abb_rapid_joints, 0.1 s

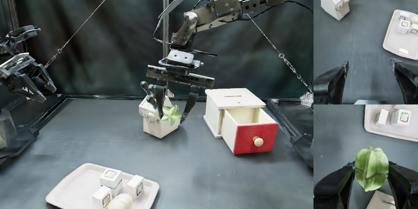R joints -3 10 6 22 65 -93, -49 -35 155, -33 18 -93, 13 98 14, 39. L joints -6 -77 68 12 50 -16, 16 291 182, 6 -76 -65, -100 -9 1, 69. Camera -583 -35 416, 92 6 -40, 7 -100 0
T_ROB_R: MoveAbsJ [-3.0,9.6,6.1,21.6,65.4,-93.3], vmax, fine, tool0;
T_ROB_R: g_MoveTo 39.1;
T_ROB_L: MoveAbsJ [-6.2,-76.5,67.5,12.0,50.1,-16.1], vmax, fine, tool0;
T_ROB_L: g_MoveTo 69.0;

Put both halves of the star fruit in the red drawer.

T_ROB_R: MoveAbsJ [-7.4,6.0,13.0,23.5,68.1,-100.7], vmax, fine, tool0;
T_ROB_R: g_MoveTo 28.4;
